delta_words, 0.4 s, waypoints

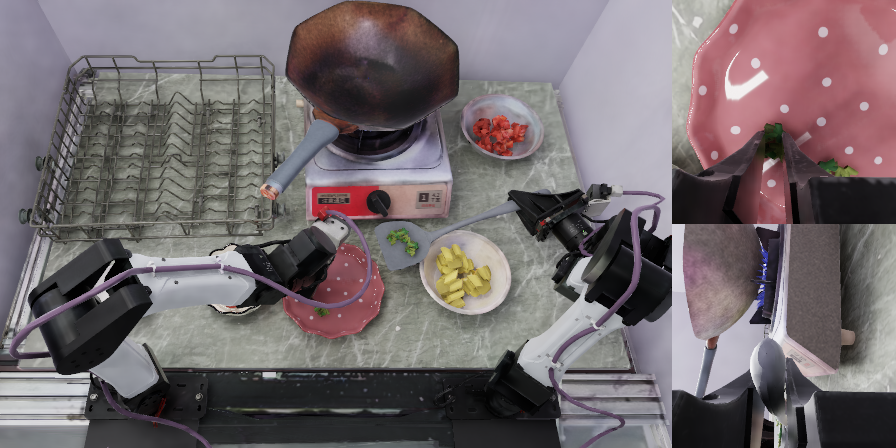R 376 832 528, -49 3 87, 16 99 5, 13. L -12 925 389, 33 80 50, 83 1 -56, 14. Camera 956, 4 87 48, 100 -4 0

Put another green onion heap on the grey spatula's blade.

R tipaway 0 close 13 L right 5 up 77 away 4 tipaway 0 close 10
